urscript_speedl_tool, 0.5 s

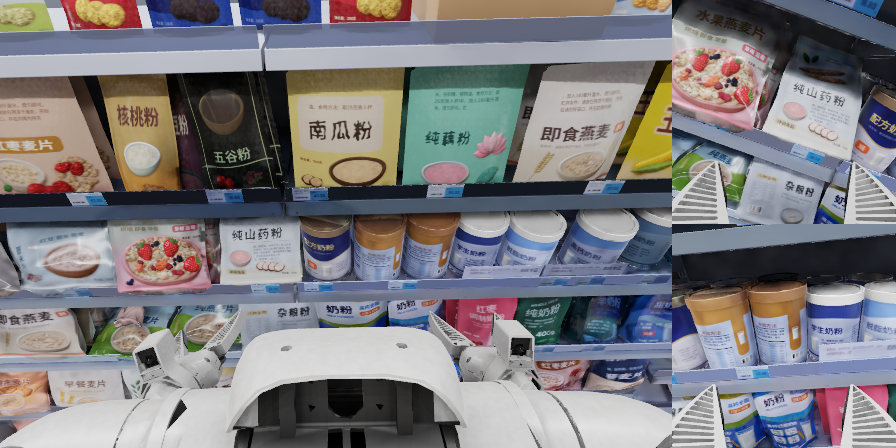R 240 653 459, -5 38 92, 100 9 2, 119. L -264 654 451, -2 39 92, 94 -30 15, 119. Camera 795, -1 65 76, 100 2 0

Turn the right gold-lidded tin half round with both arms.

speedl(in_tool([-0.016, -0.064, 0.043, 0.23, 0.05, 0.46]), a=5) # right
rq_move(2) # right
speedl(in_tool([0.000, 0.000, 0.000, 0.00, 0.00, 0.00]), a=5) # left
rq_move(2) # left
